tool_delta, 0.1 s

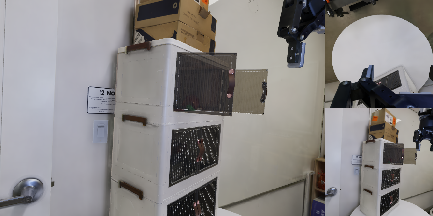R 244 -63 315, 4 100 9, -96 6 -27, 87. Camera 613, 0 3 100, 100 -6 0

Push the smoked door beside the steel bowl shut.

R499499495500495499460
